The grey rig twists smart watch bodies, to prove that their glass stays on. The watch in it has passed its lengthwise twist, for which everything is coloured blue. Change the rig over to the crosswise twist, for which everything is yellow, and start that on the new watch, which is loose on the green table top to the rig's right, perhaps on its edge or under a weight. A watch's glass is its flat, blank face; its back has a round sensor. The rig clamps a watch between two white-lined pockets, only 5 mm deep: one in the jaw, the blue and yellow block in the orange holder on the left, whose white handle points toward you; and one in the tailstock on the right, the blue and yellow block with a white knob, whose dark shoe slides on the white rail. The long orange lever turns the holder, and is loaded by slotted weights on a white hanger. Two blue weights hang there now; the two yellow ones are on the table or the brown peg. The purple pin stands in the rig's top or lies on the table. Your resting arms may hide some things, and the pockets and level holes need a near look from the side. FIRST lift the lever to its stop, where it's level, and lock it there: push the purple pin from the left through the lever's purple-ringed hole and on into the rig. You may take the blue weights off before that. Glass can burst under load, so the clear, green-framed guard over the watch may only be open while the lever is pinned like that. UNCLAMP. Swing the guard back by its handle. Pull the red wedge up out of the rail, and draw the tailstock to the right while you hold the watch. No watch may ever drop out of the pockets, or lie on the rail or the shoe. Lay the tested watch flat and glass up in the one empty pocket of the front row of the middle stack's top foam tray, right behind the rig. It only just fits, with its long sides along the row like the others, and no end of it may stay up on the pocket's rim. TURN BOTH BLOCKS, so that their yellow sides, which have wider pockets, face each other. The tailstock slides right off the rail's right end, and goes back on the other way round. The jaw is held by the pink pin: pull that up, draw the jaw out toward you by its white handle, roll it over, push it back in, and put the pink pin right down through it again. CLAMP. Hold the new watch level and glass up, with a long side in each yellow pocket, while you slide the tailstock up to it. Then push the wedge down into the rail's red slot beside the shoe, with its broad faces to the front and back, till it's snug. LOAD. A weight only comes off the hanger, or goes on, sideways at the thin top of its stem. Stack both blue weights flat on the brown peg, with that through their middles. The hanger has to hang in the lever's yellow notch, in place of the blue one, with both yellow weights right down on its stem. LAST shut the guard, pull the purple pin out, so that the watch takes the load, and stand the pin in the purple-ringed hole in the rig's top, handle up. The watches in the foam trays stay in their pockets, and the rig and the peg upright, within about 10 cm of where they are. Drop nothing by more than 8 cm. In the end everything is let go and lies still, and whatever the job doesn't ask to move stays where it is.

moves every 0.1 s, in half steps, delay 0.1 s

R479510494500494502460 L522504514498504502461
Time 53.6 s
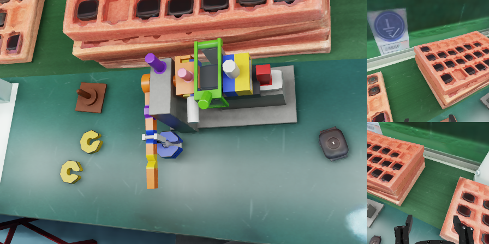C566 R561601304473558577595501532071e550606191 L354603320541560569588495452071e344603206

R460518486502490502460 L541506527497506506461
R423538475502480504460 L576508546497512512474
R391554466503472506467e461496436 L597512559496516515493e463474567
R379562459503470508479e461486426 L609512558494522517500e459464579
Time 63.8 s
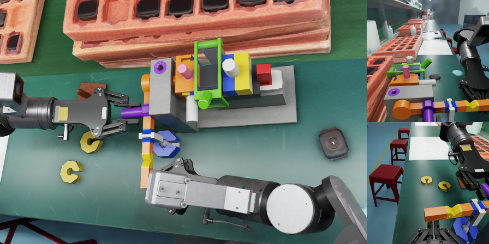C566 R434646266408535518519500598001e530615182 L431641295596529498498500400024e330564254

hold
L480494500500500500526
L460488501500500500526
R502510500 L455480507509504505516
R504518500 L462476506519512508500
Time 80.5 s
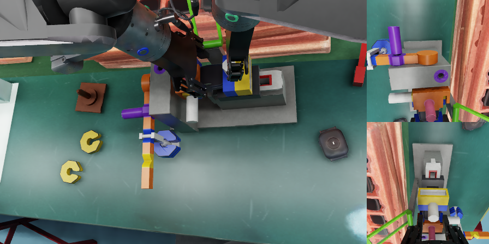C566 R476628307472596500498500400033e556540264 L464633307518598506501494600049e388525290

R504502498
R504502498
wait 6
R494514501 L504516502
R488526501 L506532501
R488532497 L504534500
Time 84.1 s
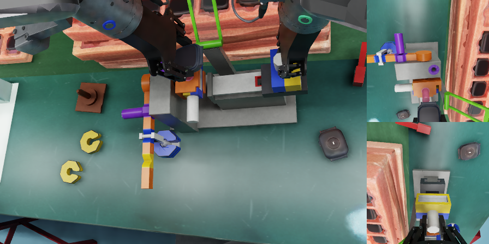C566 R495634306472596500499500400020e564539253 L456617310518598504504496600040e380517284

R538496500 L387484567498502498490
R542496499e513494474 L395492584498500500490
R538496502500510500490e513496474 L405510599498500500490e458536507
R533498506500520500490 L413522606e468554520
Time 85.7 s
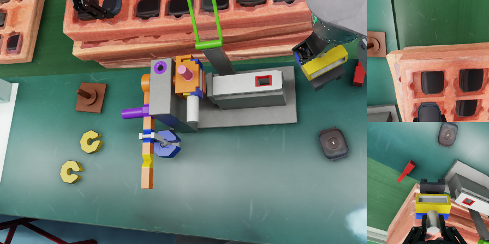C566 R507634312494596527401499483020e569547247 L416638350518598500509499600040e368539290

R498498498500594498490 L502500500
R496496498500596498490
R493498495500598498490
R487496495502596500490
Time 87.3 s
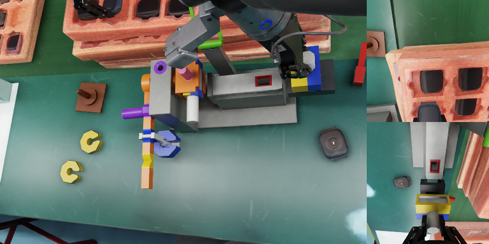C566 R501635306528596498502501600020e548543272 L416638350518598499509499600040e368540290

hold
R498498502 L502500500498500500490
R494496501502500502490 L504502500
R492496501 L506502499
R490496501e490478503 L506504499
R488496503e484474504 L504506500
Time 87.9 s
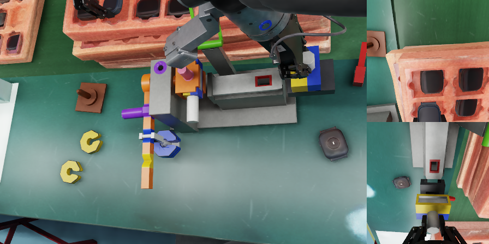C566 R500635305526597498502501600020e548542272 L416638350518598499509500600040e368540290

R497496506 L504508500
R494498503 L502508500
R494500501 L502508498
R492500501e484478504 L502506500
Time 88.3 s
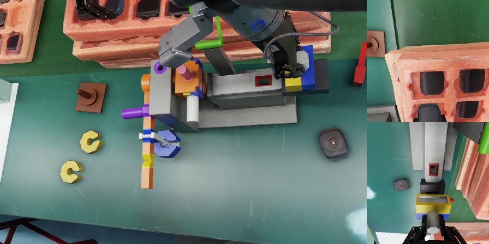C566 R499634306527596499502500600020e546539273 L416640350518598499509499600040e369541290

R490500501e482472504 L502502498
R494498503 L502502500
R494498503
R494500501
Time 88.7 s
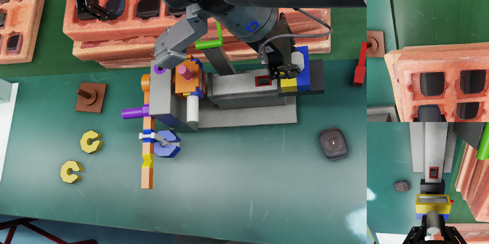C566 R498634306527596499502500600020e543536273 L416640350518598499509500600040e369541290

R494500501e488486501
R496500500e490486501
hold
R500500500
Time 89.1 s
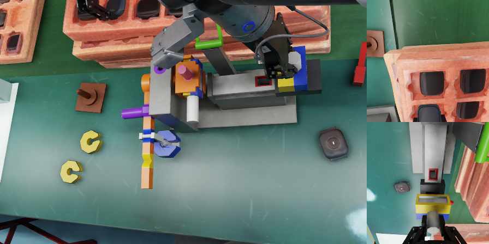C566 R497634306527596499502500600020e542534274 L417640350518598499509500600040e369541290

hold
hold
hold
R490500499 L500500500500500500514
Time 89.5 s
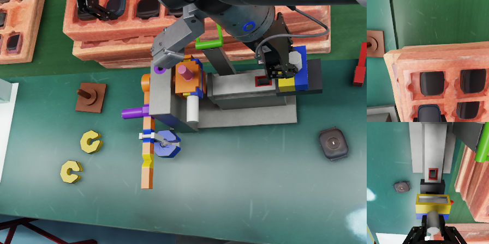C566 R497634306527596499502500600020e541534274 L417640350518598499509500600040e369541290

R482500500 L500500500500500500506
R476500501
R472500501
R472500499e475486509
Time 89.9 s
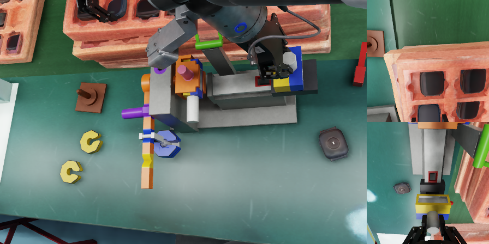C566 R494634306528596499502500600020e539534275 L417640350518598499509500600046e369541290

R472500499e473484509
R478500501 L496478500
R476500501 L492458501
R470500501 L498458498498486498500
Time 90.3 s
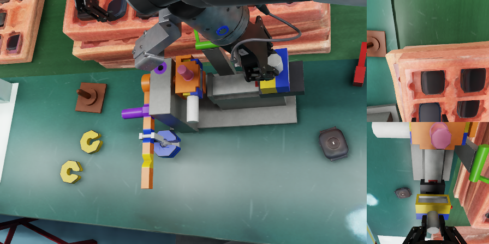C566 R489634306528596499503500600020e534532277 L416637350518598498510500600046e368540290

R466500500e469488510 L505468489496472496500
R466500500e467484508 L514482482491464493484
R474500501 L518488480489456491484
R474500501 L514496480491460493491
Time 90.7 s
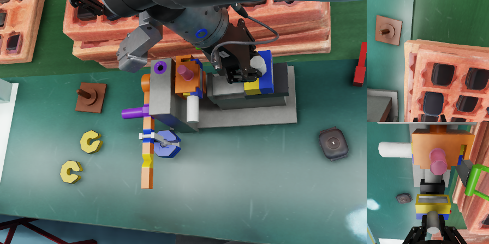C566 R483634306527596499502500600020e529531279 L418632347523597498482507598032e365538288

R472500501 L512498481491468493500
R478500499500498502514e474482501 L514496480491470493500
R482500500500498504506e475474497 L514496482491468495500
L516496480489464493500
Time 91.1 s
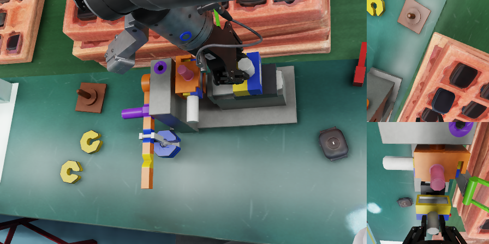C566 R479634306526597499502501600027e525530280 L421632343527596498460514590031e360541286

R504498504 L516496478487460493500
L517498476485456492500
Re479474494 L521496473485456492500
R496478500500500500510e470454485 L517496474485460492500
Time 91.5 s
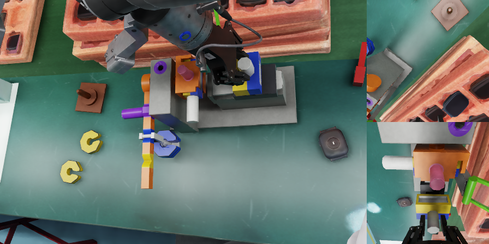C566 R479634305526597498502501600026e523527279 L425631339533594498434525570031e356545284

R493454507502498498510 L515496476485464492500e487490489
R483452496497508508506 L512498479485464494500e493472491
R484458486492516517500 L506498483488464497500
R478460464482536538500 L508496483488468497500
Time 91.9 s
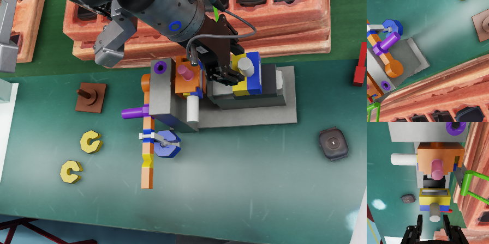C566 R478626304522597494508504600035e526522275 L429630334540592498419537546031e353544282

R472462447472552557500e612510457 L504498483488472497500
R471468439467562566500e630530441 L506496485487472495500
R479470440467564564500 L508496483487472495500
R475482438467562564500 L512496479483464494500
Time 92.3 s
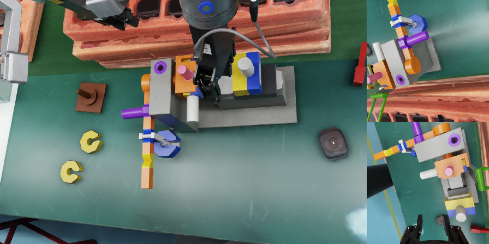C566 R472619292473592473539536585035e547528265 L432630331544590498413543523031e351541280

R467490441469560564500 L517496474477456493500
R465504462470554556500 L515496472475454493500
R470518481469550548500 L515496472477458495500
R476544499468554554500 L511496477481466494500
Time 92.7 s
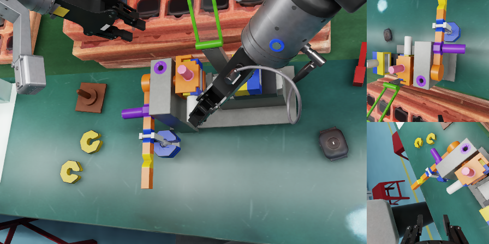C566 R465618285429566477545569557035e566544250 L436629326550587498414549484031e349540278

R487568508463562561500 L510496481483474494500e481516488
R495584509457566563500e522608463 L508498483483476496500e483518490
R497588508457566563500e504612481 L514496482485476494500
R495576509460558555500 L516496478481470494500
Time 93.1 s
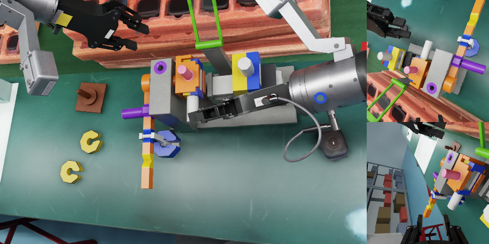C566 R463630288402520504521595522035e570561245 L438628323554584498422549462031e346542276

R494572505467546542500 L517496476475464493500
R493548507479532529500 L519496474473462491500
R494536505486520516500e488550497 L517496472473462491500
R497514512493512507500e495528493 L517496474475466493500
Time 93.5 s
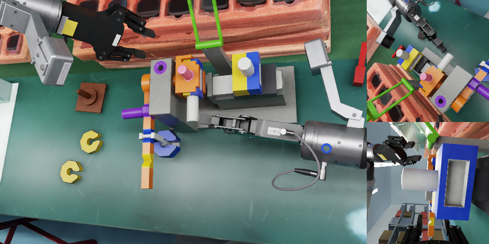C566 R462640288403500525500600502035e568575245 L442627318559580499443541429031e343544273

R499508512496508502500 L515496476477472495500e485522488
R500502516498506500500 L517494476475470493500e482526486
R500500516 L519494474471464489500
R500500516 L517496476475470491500
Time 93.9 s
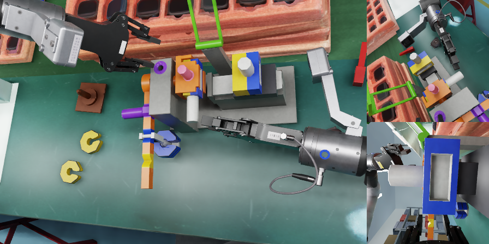C566 R462641288403499526500600501035e567577245 L446627314564577498464528411031e341547271

R500500516 L514496478479476494500
R499498510 L514494480479476494500
R501498506 L514494480479476492500
R500498504e503506490 L518496478475470493500
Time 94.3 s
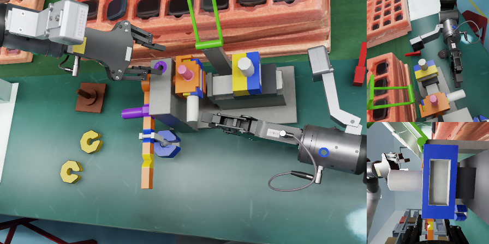C566 R462641289404500527500600501035e567577245 L448626311567574499481516403031e339549270

Re503508488 L521498475469464491500
L530514480479478494500e503530506
L535530488492492497500e514532521
L537530492
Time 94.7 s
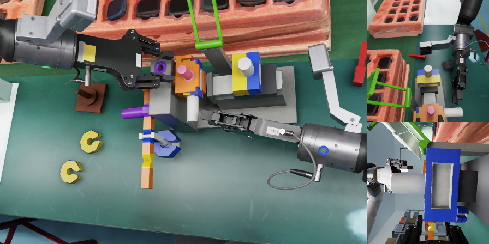C566 R462640290404499528500600501035e568578244 L454629308570571500499502400031e340553271

L530526495
L518512498502502500469
L506502499500502500469
L502498502500500500483
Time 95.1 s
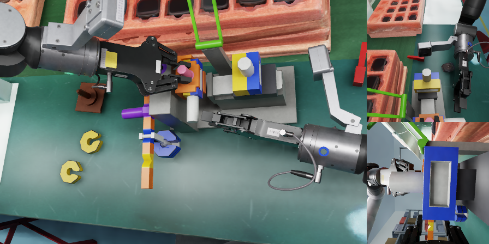C566 R462641289404500528500600501035e568578243 L458632307570571500498501400015e343555274

L502498502500500500487
L502498500502500500487
L500498500502500500487
hold
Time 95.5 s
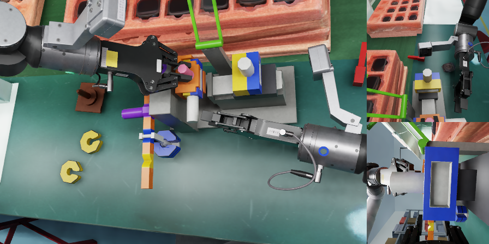C566 R462641289404500528500600501035e568578243 L458632307570571500498502400015e343555274

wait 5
L500484500
L500468500
R490500503 L500454500
R479502506 L500448500
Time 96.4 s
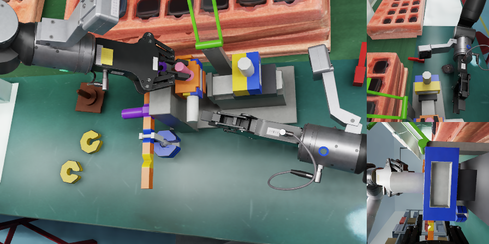C566 R462641289404500528500600501035e567578244 L458627307570571500498502400015e342553273

R471500507 L496452502
R467500510 L491458505
R471500509e490520503 L466478516498500500490e479506474
R473498507502500500500e492520499 L443494527e472514467
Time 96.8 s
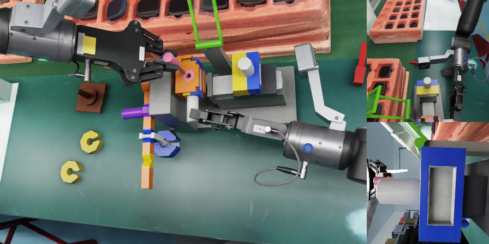C566 R455641291404500527500600501035e566580246 L455619307570571499497502400015e339551270

R486500504 L439506533
R494498501 L451508526
R498500500500500502464 L474522515498498500490
R498500500500500502464 L489532507
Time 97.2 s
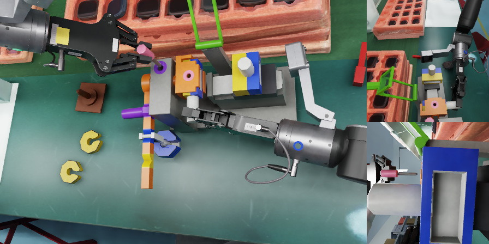C566 R454641291404499528500600501020e565582246 L445621313570571500498501400015e336553266

R500502502500500500478 L498544498
R502500502500500500482 L500552498
R502500502500500500482e503506490 L500548498
R500500502500500500482e503508490 L500540498
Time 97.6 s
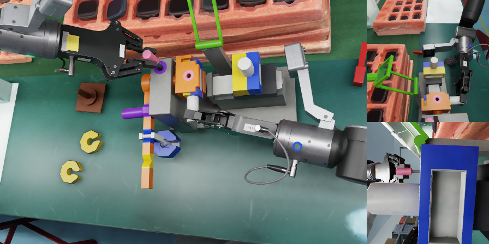C566 R454641292404500527500600502018e565582245 L445629313570571500498501400015e336555266

L500524498e502518502
L498512498e500514498
hold
L498504502
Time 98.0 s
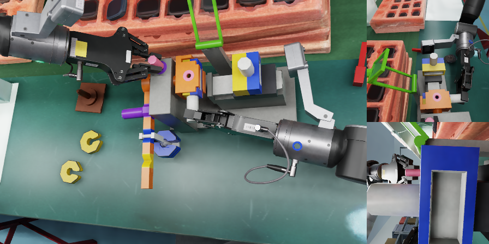C566 R453641292404499527500600501018e565583245 L445631312570571499498501400015e337557267

hold
hold
hold
hold
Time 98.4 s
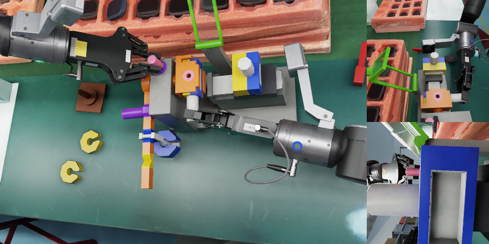C566 R453641292404499527500600501018e565583244 L445632313570571499498501400015e337557267

R501500492 L500500500500500500514
R502500482 L500500500500500500506
R499500458
R497502440
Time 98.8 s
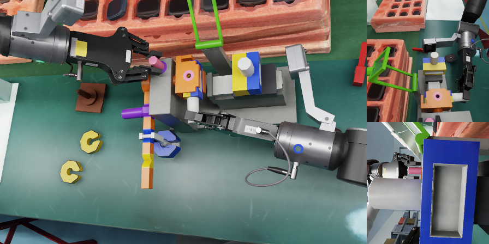C566 R454641290404500529501600503018e566583243 L445632313570571499498501400021e337557267

R497502420
R493504406496494502490 L498500504
R504496431e514496462 L482482502500500500526
R518492450e518488460 L466466502500500500526
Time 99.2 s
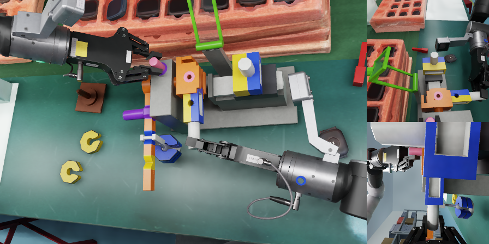C566 R455641276404500527501600503018e569580236 L443630312570571498498500400037e335557264

R529480475506496497490 L477440497501498492516
R532470482515490490490 L494424485500500484500
R525452505540478477490 L509406475501500476500
R516442520561468467490 L519396472501500470500
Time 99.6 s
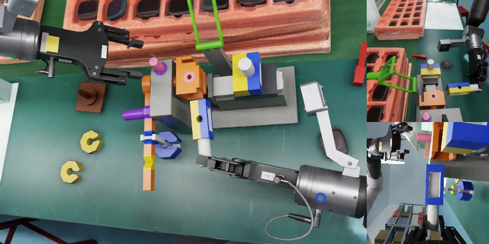C566 R461637272402506519510598516018e572575232 L441617310577564499499499400046e331555258

R512440553572464464490 L515420476501500478500
R510448569574460461490 L509450487503500488500e489510475
R507454580576460461490 L505476491501500494500e495512489
R506460584578460461490e492494537 L501496494
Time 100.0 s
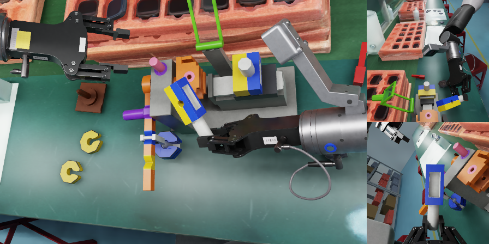C566 R464629283405531499522570568018e573568234 L444604307584554499499501400046e329556253

R504464584576458461490e487498544 L500502496
R501466582574460461490
R500470570565466466490
R499472559553470472490
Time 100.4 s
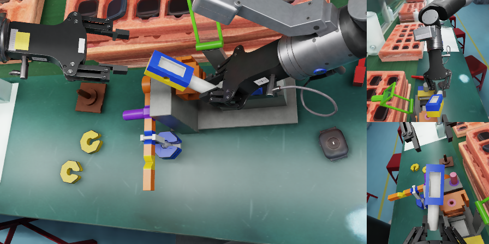C566 R466624300419559498512520597018e571566242 L444605306584554499499500400046e328556252

R498482538536478480490
R495486523523486489490
R497494508511492495490
R496496500
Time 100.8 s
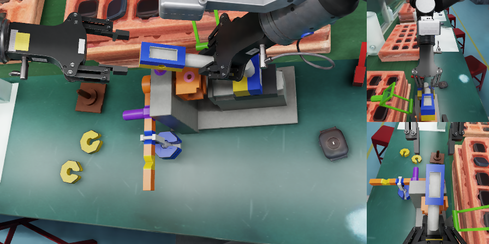C566 R466622306426567502502500600018e569563247 L444605306584554499499500400046e328556252

hold
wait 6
L510510501500500496500
L520522502499500492500
L528530499
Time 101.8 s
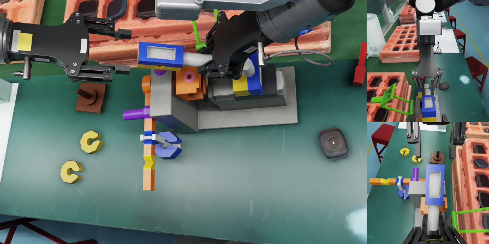C566 R465622306426567501502500600018e569563247 L446606306586552499499501400046e329557254

L532528498
L530520497
L524516497
L514510498498502500464
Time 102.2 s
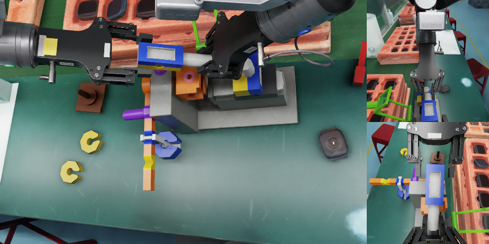C566 R465622306426567501501500600018e569563247 L451610306586551499499500400046e331558258

L506504499498502500464
L500502502500500500477
L500502502500500500483
L500502502500500500483
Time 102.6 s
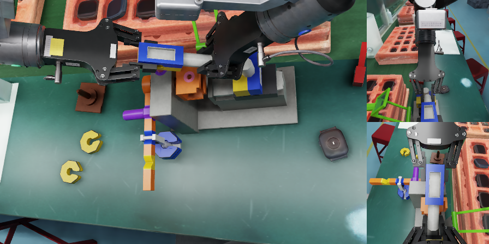C566 R466622306426567501502500600018e569563247 L452611306586551498498500400028e332558259

L500502502500500500483
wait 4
R500500498498500500516
R500500498498500500516
R500500500500500500514
hold
hold
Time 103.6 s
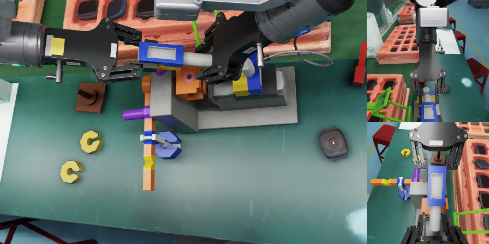C566 R465622305426567501501500600033e569563247 L452611307586552498498500400028e332558259

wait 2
L500498498514508500490
L500498498528518499490
L502498498556536498490
L500500502582548499490
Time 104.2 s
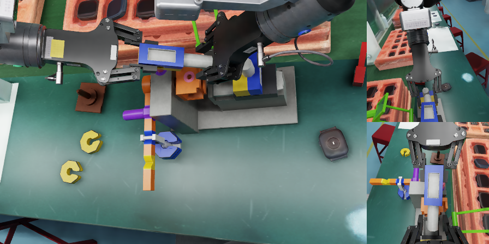C566 R465622305426567501501500600033e569563247 L452611306586552498483525405028e332559259

L500500498588552498490
L500498498590554498490e500520500
L500500500588554498490e502524502
L500498502584552496490
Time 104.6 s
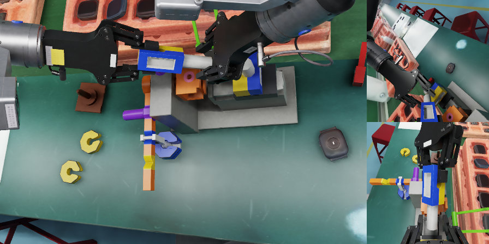C566 R465622305426567501501500600033e569563247 L452611306585552499453577457028e332560260

L500498502580548497490
L500496502576546497490
L500498500574546498490
L502498500576546497490e504526500
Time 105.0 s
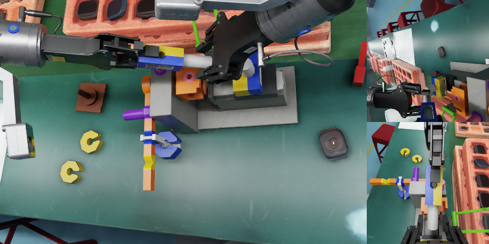C566 R465622305426567501501500600033e569563247 L452612306585552499451580534028e333564260

L502498500576546497490e502528498
L504496498576548497490
L504494498578550497490
L504494498580550497490
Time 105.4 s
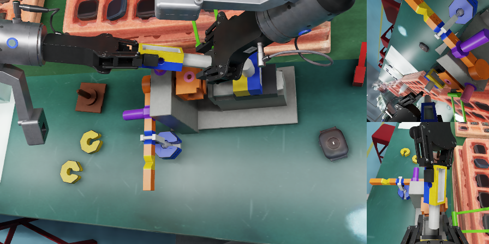C566 R465622305426567501501500600033e569563247 L452612306585552499471549582028e333566260

L502494500572544498490
L502496498566540498490
L502496498546528499490e500506496
L500496496526516499490e500508496
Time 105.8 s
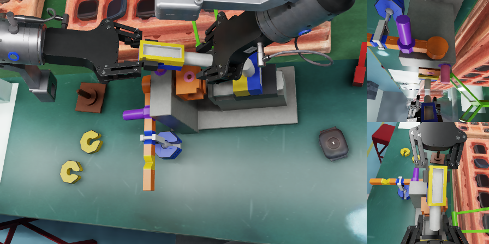C566 R465622305426567501501500600033e569563247 L452612306585552499498505600028e333566261

R500500500500500500466 L500498500512506499490
R500500500500500500466 L500498500
R500500500500500500479
R500500498500500500482
